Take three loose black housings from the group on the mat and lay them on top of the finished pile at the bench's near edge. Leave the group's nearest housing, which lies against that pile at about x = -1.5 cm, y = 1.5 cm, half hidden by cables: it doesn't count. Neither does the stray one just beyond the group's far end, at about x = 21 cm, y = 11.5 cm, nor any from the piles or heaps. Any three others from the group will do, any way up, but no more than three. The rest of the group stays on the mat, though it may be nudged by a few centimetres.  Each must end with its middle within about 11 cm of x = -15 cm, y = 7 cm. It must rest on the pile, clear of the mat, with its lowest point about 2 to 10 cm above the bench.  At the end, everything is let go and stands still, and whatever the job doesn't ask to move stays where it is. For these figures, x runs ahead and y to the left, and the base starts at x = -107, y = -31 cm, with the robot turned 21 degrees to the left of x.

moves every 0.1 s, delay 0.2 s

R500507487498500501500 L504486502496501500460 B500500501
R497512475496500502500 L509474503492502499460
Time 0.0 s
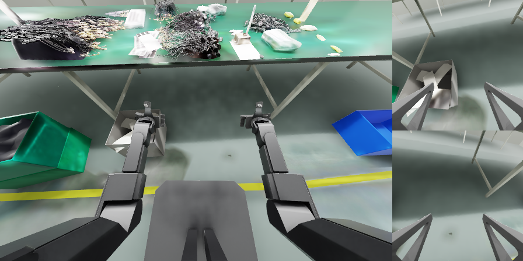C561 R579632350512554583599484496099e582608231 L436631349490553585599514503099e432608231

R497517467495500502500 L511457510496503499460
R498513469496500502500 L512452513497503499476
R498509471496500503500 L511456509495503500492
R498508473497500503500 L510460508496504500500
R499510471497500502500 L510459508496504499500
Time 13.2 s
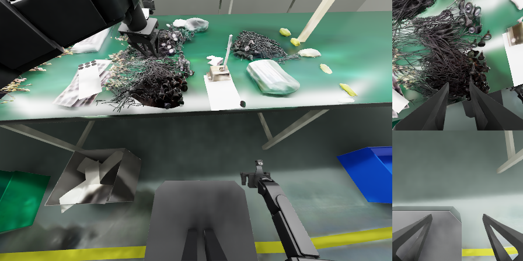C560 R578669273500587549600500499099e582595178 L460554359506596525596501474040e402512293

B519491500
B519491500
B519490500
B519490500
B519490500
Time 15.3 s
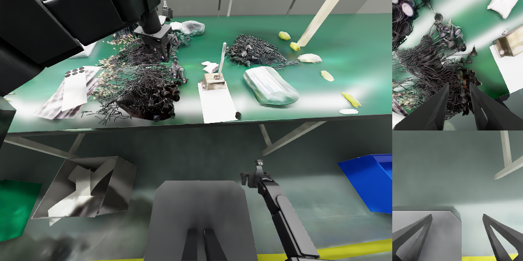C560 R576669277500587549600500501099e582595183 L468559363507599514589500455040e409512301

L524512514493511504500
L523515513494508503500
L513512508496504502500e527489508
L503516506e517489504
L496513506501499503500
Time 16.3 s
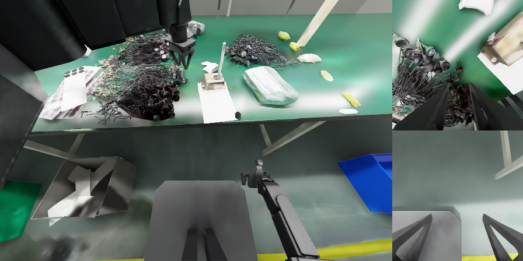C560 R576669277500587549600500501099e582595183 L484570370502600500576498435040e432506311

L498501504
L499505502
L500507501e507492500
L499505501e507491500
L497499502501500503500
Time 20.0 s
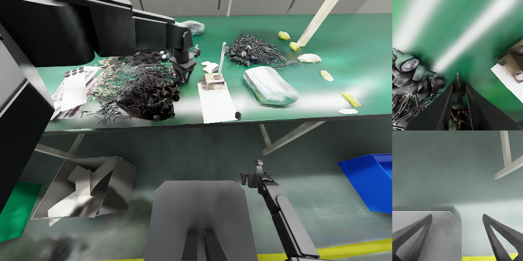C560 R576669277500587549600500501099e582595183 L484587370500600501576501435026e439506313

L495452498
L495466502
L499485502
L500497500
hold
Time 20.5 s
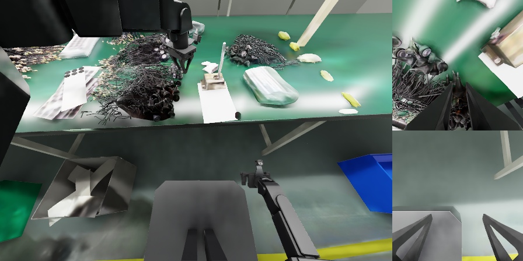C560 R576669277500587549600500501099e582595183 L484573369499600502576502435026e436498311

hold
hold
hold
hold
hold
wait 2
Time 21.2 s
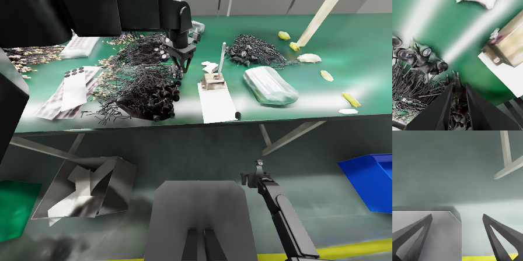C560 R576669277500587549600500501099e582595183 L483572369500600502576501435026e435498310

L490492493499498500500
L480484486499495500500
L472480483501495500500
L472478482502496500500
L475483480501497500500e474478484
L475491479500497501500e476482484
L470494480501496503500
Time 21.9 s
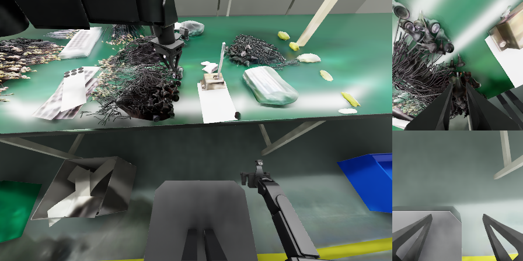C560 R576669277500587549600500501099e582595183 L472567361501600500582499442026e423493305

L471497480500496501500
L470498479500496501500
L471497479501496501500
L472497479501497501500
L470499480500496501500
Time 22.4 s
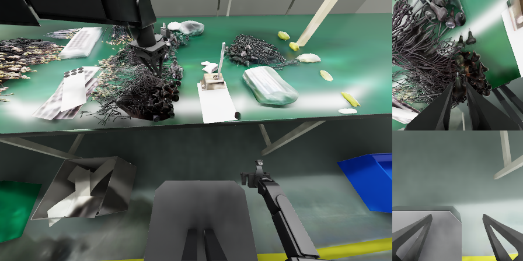C560 R576669277500587549600500501099e582595183 L458565351501600499587499450026e409489296

L469499480500496501500
L470498481501496501500
L475506484502497501500
L481513488e482512488
L485516489e486514492
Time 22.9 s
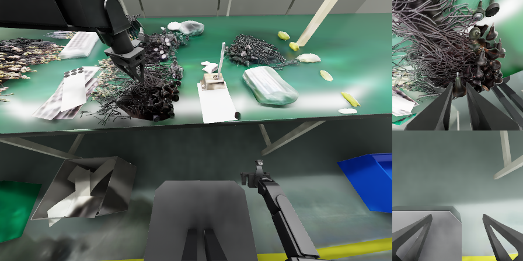C560 R576669277500587549600500501099e582595183 L444565341502600499590498457026e396489286

L492517493
L497513499
L500512501
L499511501
L500509501
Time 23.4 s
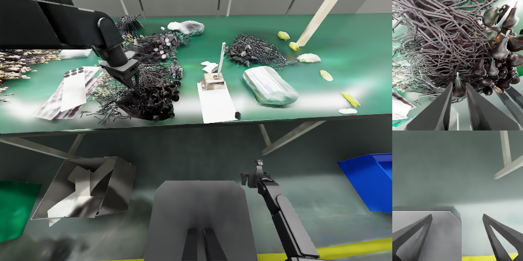C560 R576669277500587549600500501099e582595183 L439572337502600500591498458026e391493283

L499508502
L499509502e500509503
L498509502e499510503
L501507502
L499503503501500501514
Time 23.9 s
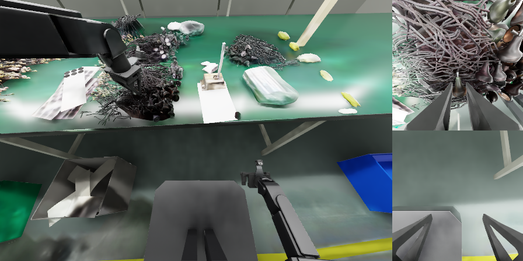C560 R576669277500587549600500501099e582595183 L439576337501600500591499458026e391496284

L498503502500500501508
L498501502
L498499504
L499499504
L499499504
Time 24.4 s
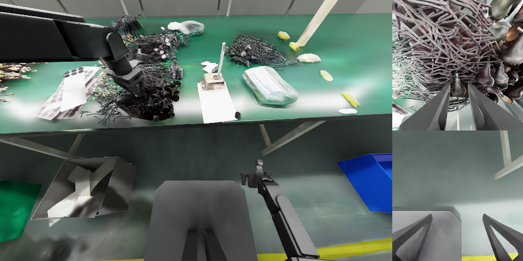C560 R576669277500587549600500501099e582595183 L439578336501600499591498458035e391498284

L499499503
L498500503
L498500502
L499499502
hold
hold
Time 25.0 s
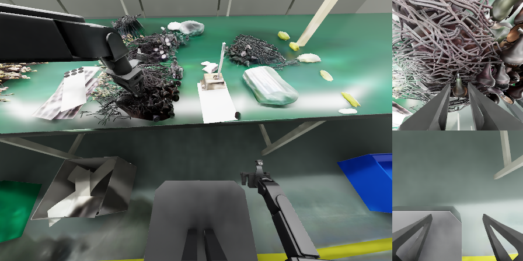C560 R576669277500587549600500501099e582595183 L439578337501600500591499458034e391497284

hold
L500484500500500501506
L500469500500500501506
L515463512
L530468520
L537483524501503499500
L535492524
L531497523
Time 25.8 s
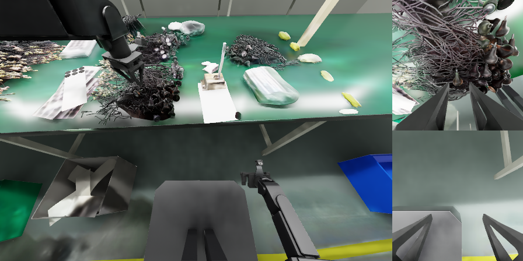C560 R576669277500587549600500501099e582595183 L444567342499600500591501458039e395492287

L531500523499501499500e534494523
L533502522e536495522
L529501523500501502500
L529499523
L531501522500501499500
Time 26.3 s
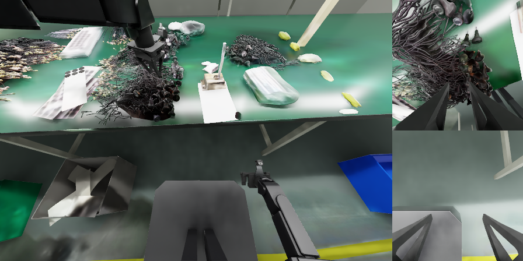C560 R576669277500587549600500501099e582595183 L459565354499600501589501455039e411491298

L532502521
L532504521499501499495
L529506520499500499495e537504514
L525508516499500499490e533504512
L512513511500500501490
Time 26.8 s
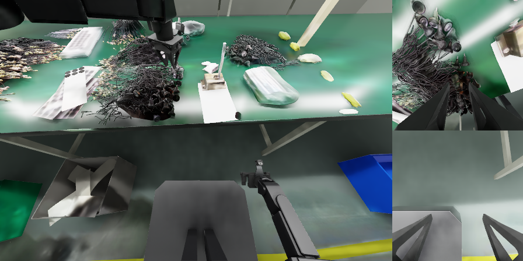C560 R576669277500587549600500501099e582595183 L473565365499600502588501453036e426492306

L505517505499499500492
L502519500
L504515500
L506510500
L504509499
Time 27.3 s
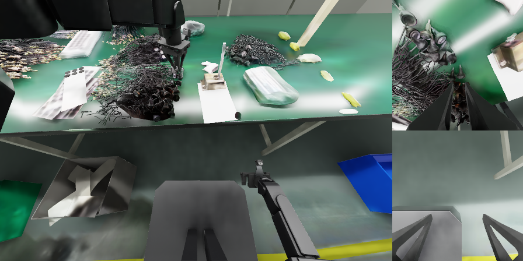C560 R576669277500587549600500501099e582595183 L478571369500600501588501453023e434495309

L502510499
L502511498
L502511498
L502509498
L502506498
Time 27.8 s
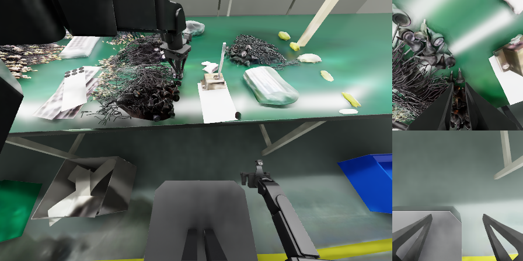C560 R576669277500587549600500501099e582595183 L479574369500600501588500453023e435497310

L503504499
L503503499
L503503499
L503503498
L503503498
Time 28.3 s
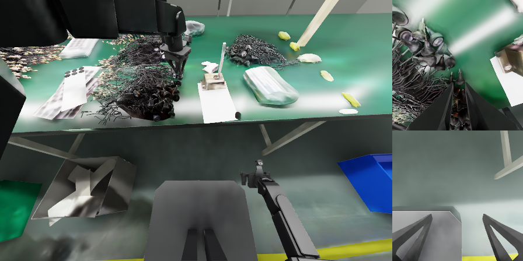C560 R576669277500587549600500501099e582595183 L479576369500600501588500453023e435498310

L502503498
L501501499
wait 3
L502507499
L503514499
L502521498
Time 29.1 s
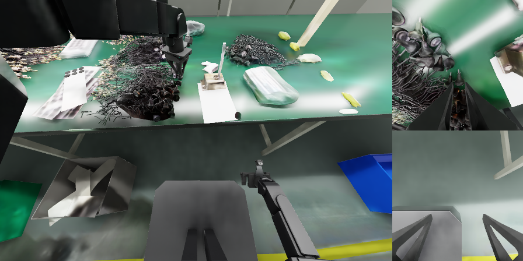C560 R576669277500587549600500501099e582595183 L479576369500600501588501453023e436499311

L500522500
L498517501
L498513502
L499507502
L499505502
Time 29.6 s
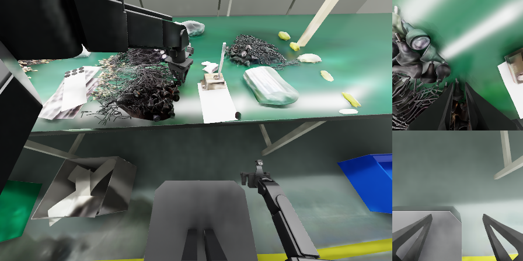C560 R576669277500587549600500501099e582595183 L480586368499600500588501452023e437504312

L499502501e496505500
Le496504500
hold
L500502499
L499502499499499498495
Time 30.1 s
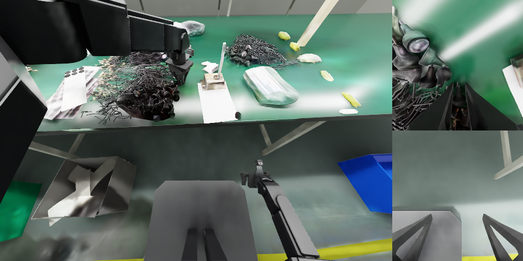C560 R576669277500587549600500501099e582595183 L480587369498600501588502452023e437506312

L499502499499499498495
L499502499500499499490
L500501499500499499491
L499501498499500500493
L498501499499500500495
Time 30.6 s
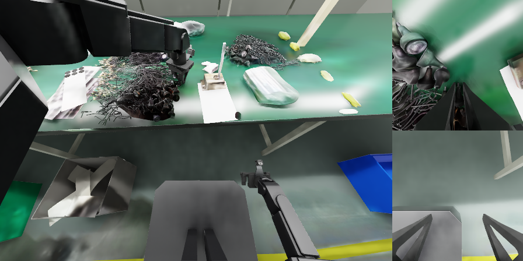C560 R576669277500587549600500501099e582595183 L481587369500600501588501452013e437506312

L499501499500500500495
L499501499500499500495
L498489497499500500505
L497477496
L497460496
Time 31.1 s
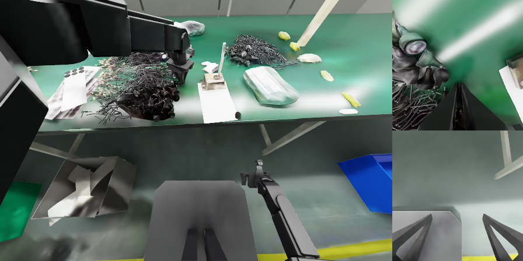C560 R576669277500587549600500501099e582595183 L481587369500600501588500452010e437506312

L500448498
L503461501503501499500
L505481501503501499500
L504495498
L503496498
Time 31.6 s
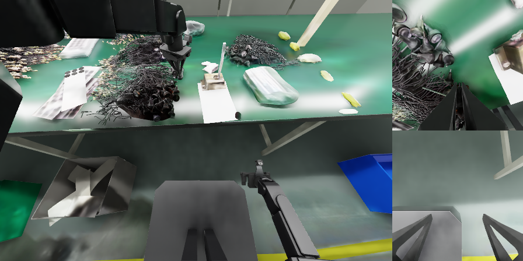C560 R576669277500587549600500501099e582595183 L479574368499600501588501453010e433498310

L502495500
L502495500
L502495500
L501496500
L500497501
L500498501
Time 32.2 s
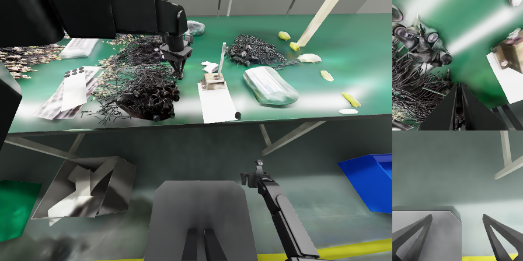C560 R576669277500587549600500501099e582595183 L480574367499600500588501452010e433498310

L500497501
L500497501
L500498501
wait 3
L489489496
L479478492499499500500
L469476490
L469483489500498499500
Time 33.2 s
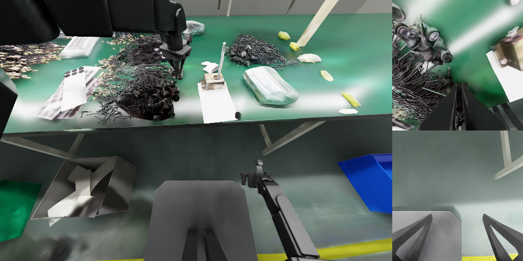C560 R576669277500587549600500501099e582595183 L477572366499600500588501452010e431496308

L470490485
L470495483
L468498484
L466502484499499500500
L467507486
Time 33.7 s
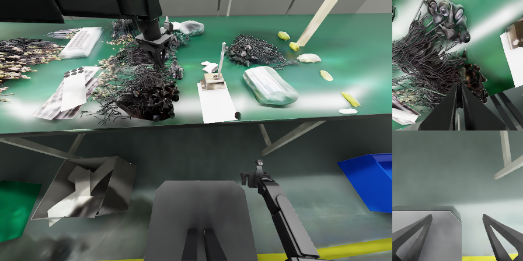C560 R576669277500587549600500501099e582595183 L461564360501600501589500455010e416491301

L471509487
L477510489
L488506493
L495510497
L499514498
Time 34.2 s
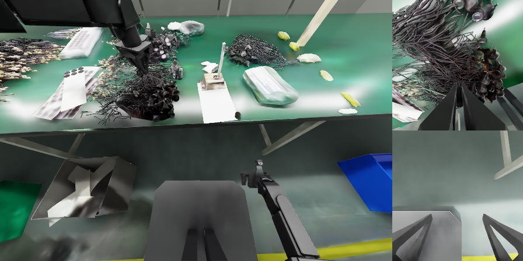C560 R576669277500587549600500501099e582595183 L447566354501600500590499457010e404491294

L497517497
L497518496
L496515496
L497512498
L498512498
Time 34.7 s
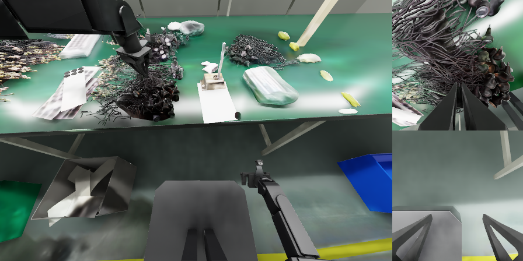C560 R576669277500587549600500501099e582595183 L446570354501600501590499456010e403493294

L498514498
L498513498
L499510498499500501514
L499506499499500501508
L499505499
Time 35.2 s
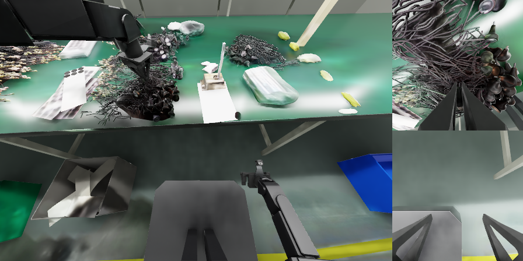C560 R576669277500587549600500501099e582595183 L446574354501600501590499456012e403495294

L499505499
L499505499
L499505499
L499504500
L499504500
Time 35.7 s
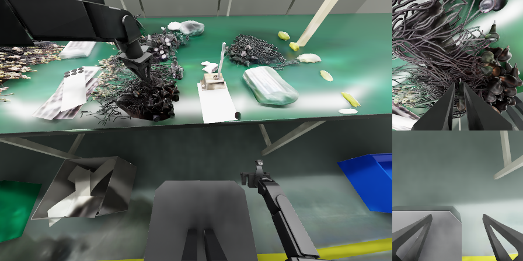C560 R576669277500587549600500501099e582595183 L446574354501600501590499456018e403495294

L499503499
L499503499
L499503499
L499503499
L499502499
L499502499
L499502499
L499502499
L499502499
L499502499
L499502499
L499502499
L499488500500500501523
L500474500500500501523
L515469509501502500513
L532466519504504498500
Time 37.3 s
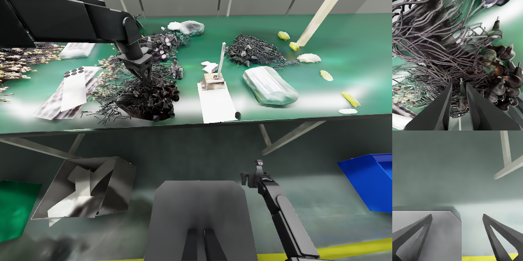C560 R576669277500587549600500501099e582595183 L444575353499600498590500456033e404495295

L536473520504504497500
L537478519503505497500
L536482521502505497500
L536484522502505498500
L536492519502504498500
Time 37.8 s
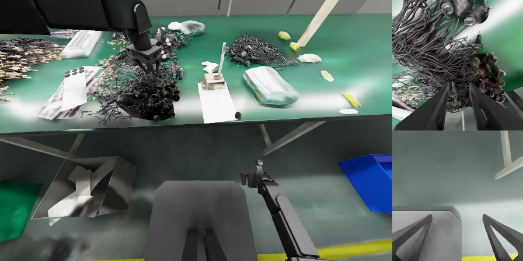C560 R576669277500587549600500501099e582595183 L454569358497600498587501450039e412493299

L531496517502503497500
L526496515502502497500
L518497511502500497500
L513499508503500497500
L510500506502500498500e507499502
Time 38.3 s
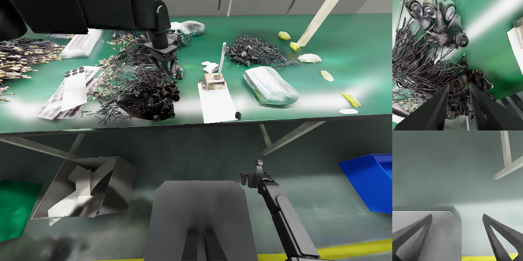C560 R576669277500587549600500501099e582595183 L466572364497600498584502445039e423495306

L509498505e507498502
L509495505
L508495504502500497500
L507496503501500497500
L506497503
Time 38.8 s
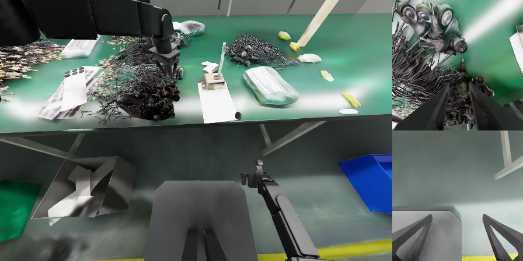C560 R576669277500587549600500501099e582595183 L468576365497600499584502445039e426497307

L506497504
L506494504
L507490504
L507488505
L507488505
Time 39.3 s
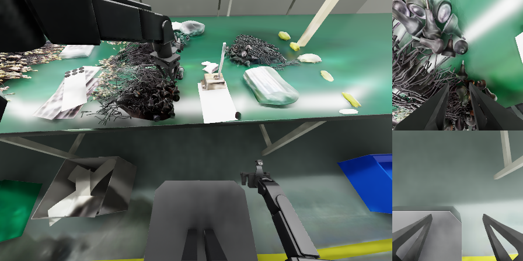C560 R576669277500587549600500501099e582595183 L467579365498600498584501445039e426499308

L507488505
L508489504
L507490503
L505492503
L503493502
L502495502
L501498500
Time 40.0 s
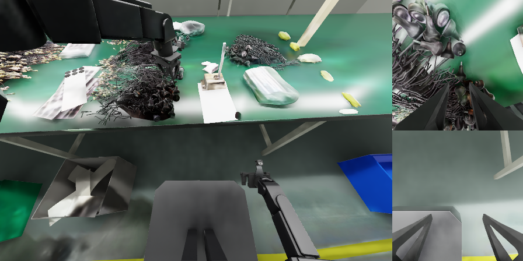C560 R576669277500587549600500501099e582595183 L469578366499600499583500445039e426499308

hold
hold
L502504500
L504510500501500500500
L503518499
L500524497
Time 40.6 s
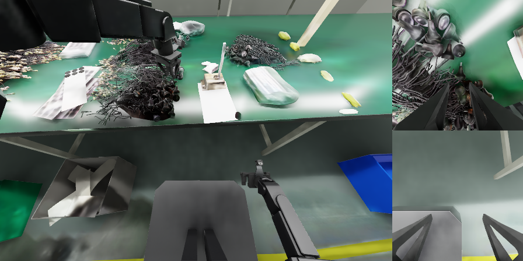C560 R576669277500587549600500501099e582595183 L470577366500600500584500445039e426499308

L497525497
L496520499
L496514500
L496512499e497511501
L496510499e497510501
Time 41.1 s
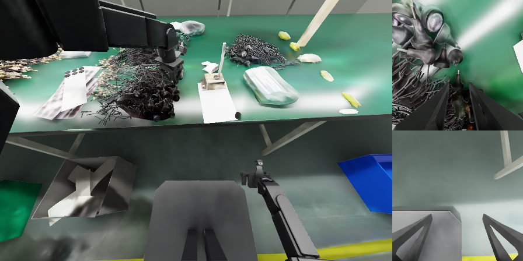C560 R576669277500587549600500501099e582595183 L471584366501600501584499445039e428502309

L498507498
L495503499
L495502500
L496502500500500501495
L496502500500500501495
L496502500500500501490
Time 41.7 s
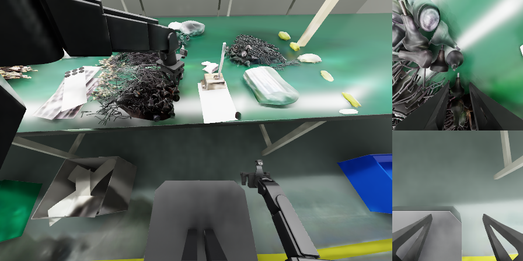C560 R576669277500587549600500501099e582595183 L471586366500600501583500445039e427505309

L497502499500500500490
L498502499500500500490
L499502499500500500490
L499502499500500500495
L499502499499500500495
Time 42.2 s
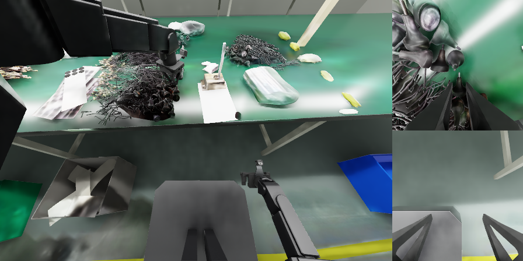C560 R576669277500587549600500501099e582595183 L471586366500600501583501444026e427505309

L498490497499500500495
L497478497500500500505
L497462496
L500450497
L504464498
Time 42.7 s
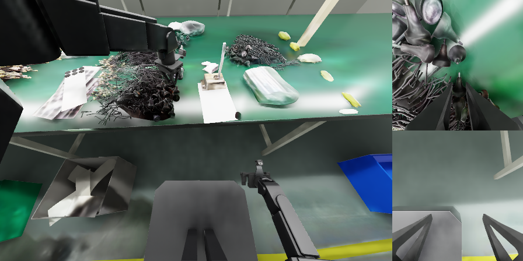C560 R576669277500587549600500501099e582595183 L469584365498600499583501445026e426504309

L504485498
L503499496
L502500496
L502499496
L502499496
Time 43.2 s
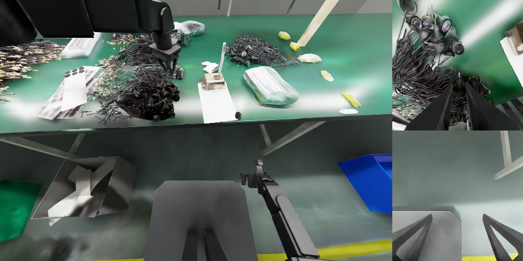C560 R576669277500587549600500501099e582595183 L469572366499600502583502445026e424497306

L501499498
L500498499
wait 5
L488489494500496500500
L476479488500493500500
L467477486501494500500
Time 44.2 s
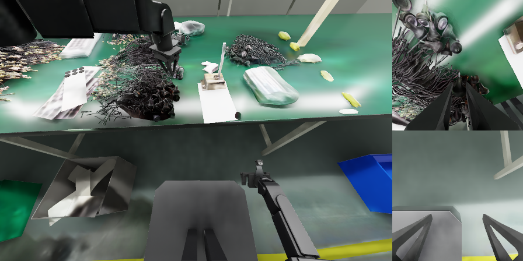C560 R576669277500587549600500501099e582595183 L469573364500600501584501445026e422496306

L468483486501494499500
L471491482499494500500
L482495487500497500500e486490488
L482495489501497500500
L474496487501496501500
